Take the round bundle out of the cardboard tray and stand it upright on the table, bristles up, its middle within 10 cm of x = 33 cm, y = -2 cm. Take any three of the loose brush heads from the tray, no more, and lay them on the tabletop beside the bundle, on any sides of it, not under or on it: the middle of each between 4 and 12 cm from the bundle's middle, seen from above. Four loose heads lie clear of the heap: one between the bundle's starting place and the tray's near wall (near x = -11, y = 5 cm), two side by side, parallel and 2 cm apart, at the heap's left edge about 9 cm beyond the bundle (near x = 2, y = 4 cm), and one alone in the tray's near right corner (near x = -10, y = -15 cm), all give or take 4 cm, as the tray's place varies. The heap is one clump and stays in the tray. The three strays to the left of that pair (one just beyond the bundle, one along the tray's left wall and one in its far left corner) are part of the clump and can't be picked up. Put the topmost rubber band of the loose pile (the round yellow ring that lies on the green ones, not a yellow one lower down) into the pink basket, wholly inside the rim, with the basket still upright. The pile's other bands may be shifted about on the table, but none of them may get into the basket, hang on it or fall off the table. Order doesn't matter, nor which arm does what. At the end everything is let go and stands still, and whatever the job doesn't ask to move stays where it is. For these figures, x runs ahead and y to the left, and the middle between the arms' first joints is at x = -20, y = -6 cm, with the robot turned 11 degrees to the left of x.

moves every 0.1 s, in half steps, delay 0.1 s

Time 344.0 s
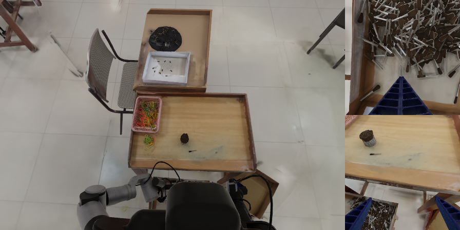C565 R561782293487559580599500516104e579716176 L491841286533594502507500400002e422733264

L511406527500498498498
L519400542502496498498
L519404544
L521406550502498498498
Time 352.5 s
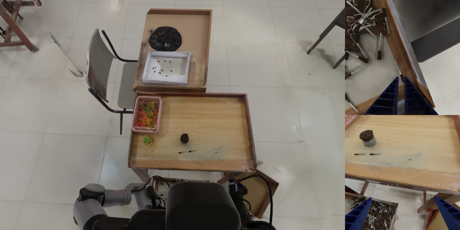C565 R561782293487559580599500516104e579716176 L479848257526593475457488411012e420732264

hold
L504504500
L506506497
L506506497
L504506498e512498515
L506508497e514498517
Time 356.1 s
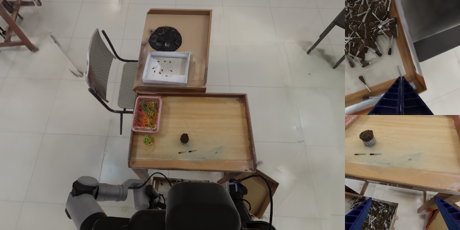C565 R561782293487559580599500516104e579716176 L480832262528594478465488407004e414722271

L522422590506482497496
L520426596506482499496
L520426594506482497496
L518426597506480497496e496470519
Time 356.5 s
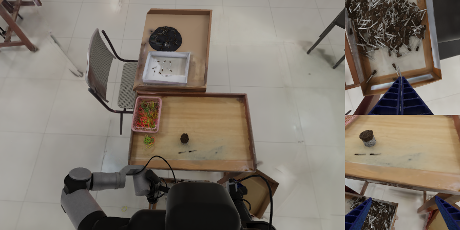C565 R561782293487559580599500516104e579716176 L484814283532594486480492402004e411712277

L518426595504480500496e500474518
L519440584504484500496
L516458573506488499496
L515468565504488500496
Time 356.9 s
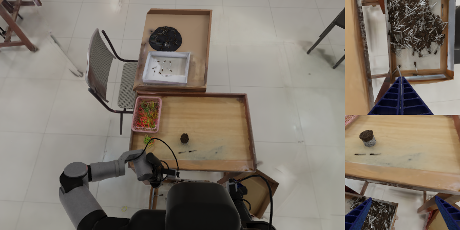C565 R561782293487559580599500516104e579716176 L487803298533594492491494401004e412708281

L513476545502492500496
L513484549502490500496
L518486558502488500496
L522482574504486500496
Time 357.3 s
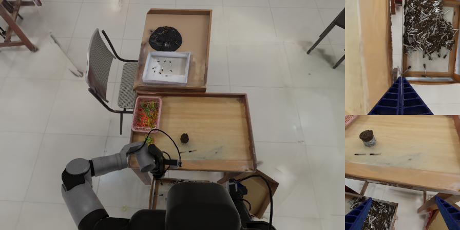C565 R561782293487559580599500516104e579716176 L490799309534594495498496400004e415706284

L516488551502492500496
L516496551502492500496e525512509
L519500560502488500496e534516512
L524500570504486500496
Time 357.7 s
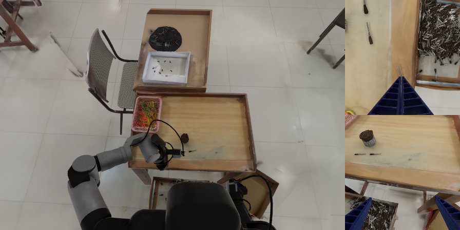C565 R561782293487559580599500516104e579716176 L495797322534594500507497400004e422707288

L516500551502492500496
L515506549502492500496
L516514553502490500496
L518514550502492500496
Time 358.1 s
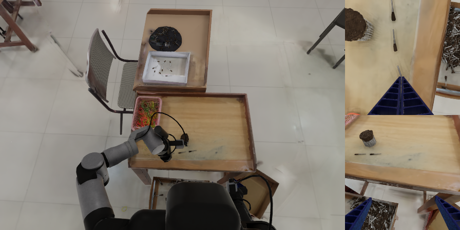C565 R561782293487559580599500516104e579716176 L498798332534594503512499401004e428709291

L511510543502492500496
L510506533502494500496
L506512521
L505516513
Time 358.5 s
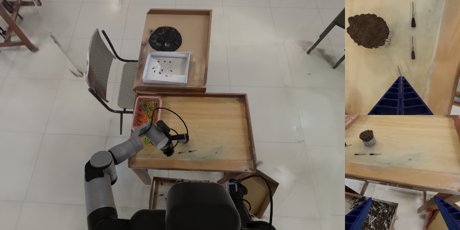C565 R561782293487559580599500516104e579716176 L500800339534594506517500401004e435710292

L503516510
L503512508
L503510508
L503510508
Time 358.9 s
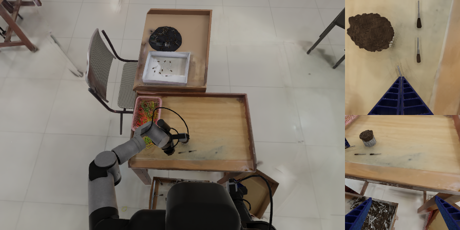C565 R561782293487559580599500516104e579716176 L501803341534594506517500401004e438711293

L503510506
L503508506
L503506506
L502502504500500498514
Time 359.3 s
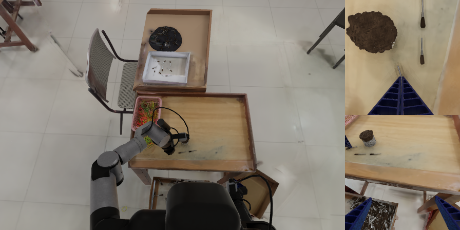C565 R561782293487559580599500516104e579716176 L501805342534594506517500401004e440712293

L502500502500500498509
L500500500500500500506
hold
hold
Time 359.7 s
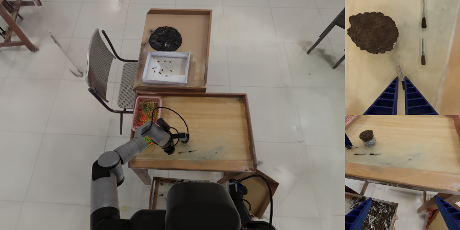C565 R561782293487559580599500516104e579716176 L501805343534594506517500401012e440712293

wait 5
L498472500
L496446500
L474420505
L454408501
L454424503
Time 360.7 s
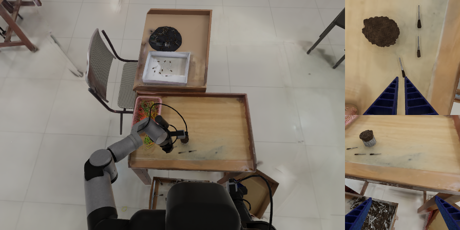C565 R561782293487559580599500516104e579716176 L497794342534594505517499401012e434707294

L472446501
L486472500
L496490502
hold
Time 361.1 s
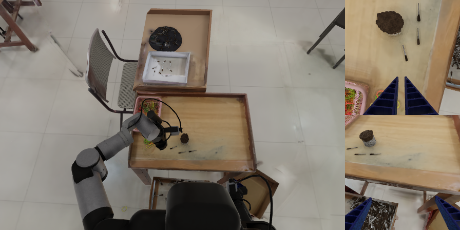C565 R561782293487559580599500516104e579716176 L491784343534594506517500401012e426701293

hold
hold
hold
hold
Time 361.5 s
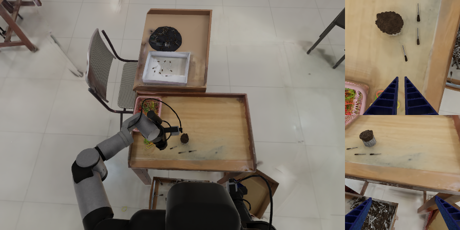C565 R561782293487559580599500516104e579716176 L491784343534594506517500401012e426701293

hold
hold
hold
hold
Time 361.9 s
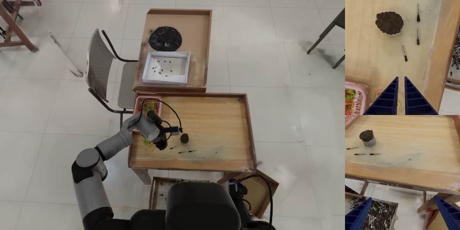C565 R561782293487559580599500516104e579716176 L491784343534594506517500401012e426701293

hold
hold
hold
hold
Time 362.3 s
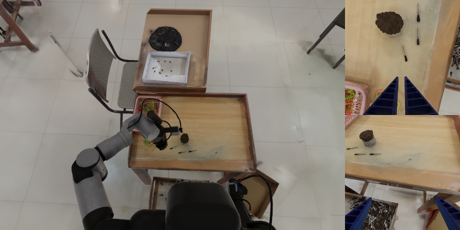C565 R561782293487559580599500516104e579716176 L491784343534594506517500401012e426701293

done
